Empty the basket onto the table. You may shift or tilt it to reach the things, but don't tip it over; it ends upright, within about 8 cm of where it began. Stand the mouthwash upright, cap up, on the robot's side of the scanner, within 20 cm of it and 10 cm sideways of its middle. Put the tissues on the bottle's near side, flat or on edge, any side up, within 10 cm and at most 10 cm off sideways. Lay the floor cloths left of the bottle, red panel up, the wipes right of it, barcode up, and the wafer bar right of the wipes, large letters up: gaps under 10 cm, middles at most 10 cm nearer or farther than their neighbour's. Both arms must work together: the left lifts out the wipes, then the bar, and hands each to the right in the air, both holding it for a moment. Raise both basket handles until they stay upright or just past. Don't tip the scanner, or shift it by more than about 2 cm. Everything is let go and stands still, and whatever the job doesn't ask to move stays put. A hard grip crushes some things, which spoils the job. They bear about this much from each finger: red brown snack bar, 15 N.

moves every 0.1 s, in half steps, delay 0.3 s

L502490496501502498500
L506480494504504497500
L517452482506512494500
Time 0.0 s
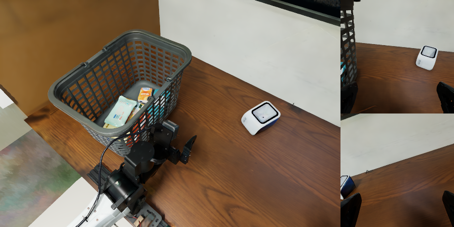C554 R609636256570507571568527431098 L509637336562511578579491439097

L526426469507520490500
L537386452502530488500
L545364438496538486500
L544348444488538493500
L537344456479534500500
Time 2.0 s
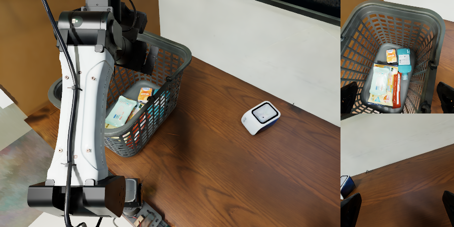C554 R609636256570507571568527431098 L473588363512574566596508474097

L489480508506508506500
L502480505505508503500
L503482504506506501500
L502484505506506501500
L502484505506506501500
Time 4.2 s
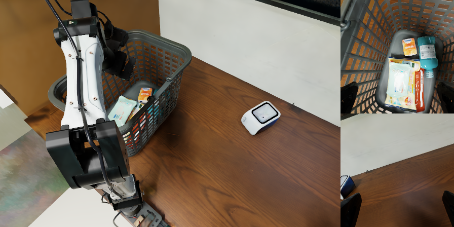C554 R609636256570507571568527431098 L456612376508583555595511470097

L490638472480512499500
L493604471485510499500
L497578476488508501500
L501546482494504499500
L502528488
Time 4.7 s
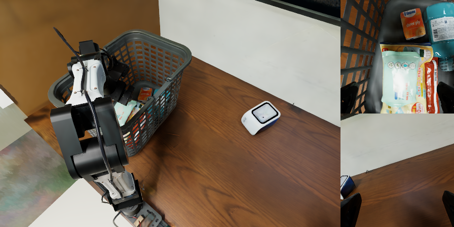C554 R609636256570507571568527431098 L451642375511590542593506463097

L503520490
L505518491
L505518491
L505518491
L504514493
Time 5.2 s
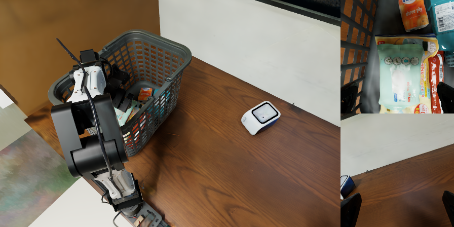C554 R609636256570507571568527431098 L451647373512591540592505461097

L503508495
L501506498
L501502498
hold
hold
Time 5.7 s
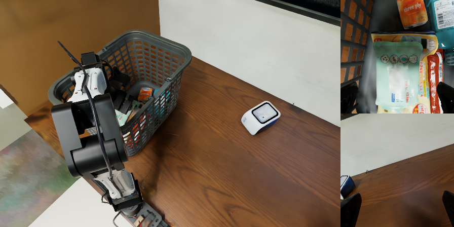C554 R609636256570507571568527431098 L451649372513591539592504461097

L501510503
L503522504
L507540508
L510554510497502501500
L511552513
L513546514
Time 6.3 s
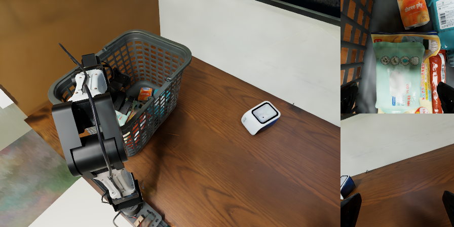C554 R609636256570507571568527431098 L451651373512591540592505461097

L512536516
L510534515
L508526511
L507520508
L506510506
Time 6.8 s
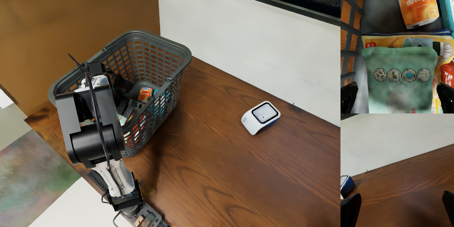C554 R609636256570507571568527431098 L452661376513591540591505459097

L505506503
L504506502
L504506502
L504504502
L504504502
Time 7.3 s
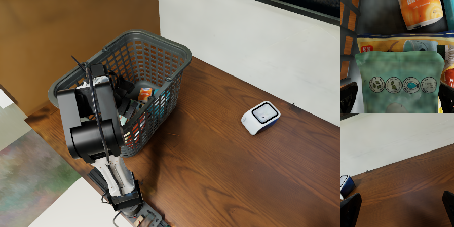C554 R609636256570507571568527431098 L452663377514591539591504459097

L504504502
L502504501
hold
hold
hold
L498500499498500499466
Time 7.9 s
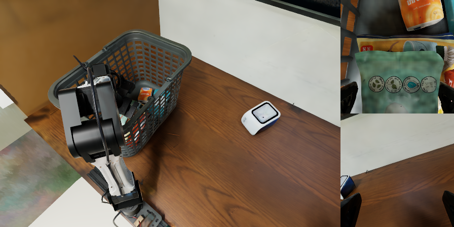C554 R609636256570507571568527431098 L453664378513591539592504460097

L500500500498500499466
L495500497499500502482
L498506492497500501494
L499504493497502501494
L499504493497502501494
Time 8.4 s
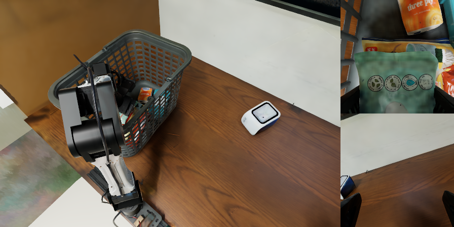C554 R609636256570507571568527431098 L453663379513591540592504461070

L498504495497502501504
L500502496
L502502496
L502502496
L502502496
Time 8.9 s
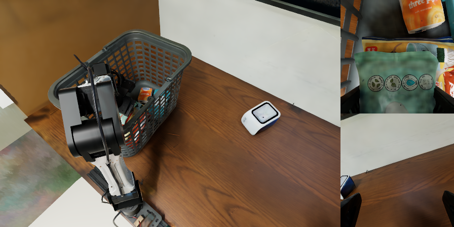C554 R609636256570507571568527431098 L453663379512591540592505461070

hold
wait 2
L501494498500500500490
L500486500
L501462503
L502438508505498498490
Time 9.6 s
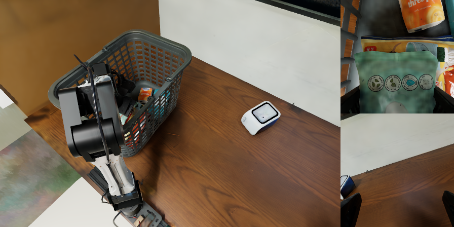C554 R609636256570507571568527431098 L453663378512591539591505460070

L509400525516496500490
L514358546530494500490
L525316572547490498490
L532292583557486495490
L544292578559484487490
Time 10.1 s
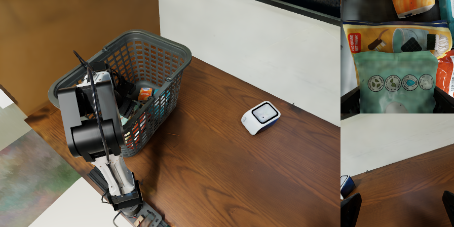C554 R609636256570507571568527431098 L454661373514595529591499459070

L553296571560484482490
L563296561561486476490
L569292553562486470490
L577286543564490466490
L581282535564494462490
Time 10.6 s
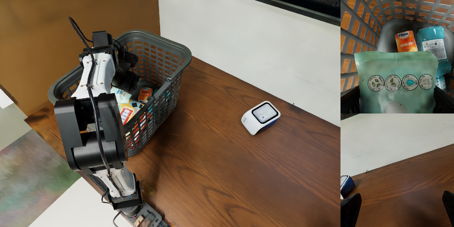C554 R609636256570507571568527431098 L461633385513585551593506465070

L593286521562498456490
L602290509560504453490
L616306494552510446490
L627316484546516440490
R494494508504494505500 L642340472533524434490
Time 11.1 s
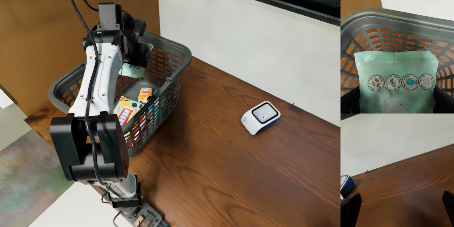C554 R609636256570507571568527431098 L475606393523564574595501470070

R489488517509490509500 L651356463524530429490
R473470538519476519500 L657382453512536427490
R461450556530464529500 L657406444501540426490
R443428576539450541500 L656444434486544429490
R430410587545440551500 L653474430475548432490
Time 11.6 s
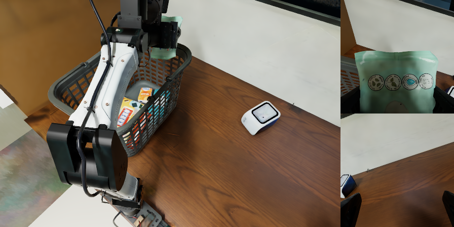C554 R609637257568509573568529433098 L501586394548538579587478457070

R420412593542432561500 L647496425467548439490
R416416593538430568500 L644512423460550444490
R411424593530428571500 L634528415454550450490
R411428590527426573500 L627532407451550456490
R412438584518426573500 L615534396448550461490
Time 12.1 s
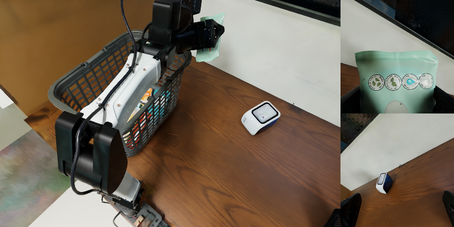C554 R600628272541508591571560463098 L533584384578520559558445441070

R413448578509426575500 L608534388446550464490
R410456570503426574500 L595536378446552469490
R411464564497424573500 L586540374443552474490
R420472552492430566500 L572542366442552480490
R427482543486434560500 L564540360443552483490
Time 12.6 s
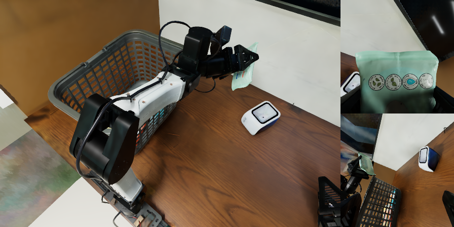C554 R587621290496506600543590496098 L559598368595513527526418449070

R440484527487448545500 L549538354445554489490
R452482517489460533500 L539538351443554492490
R468476508497474519500 L525532361447550497490
R479472505502484508500 L514526372453546500490
R488472505504490502500 L505510403464536499490
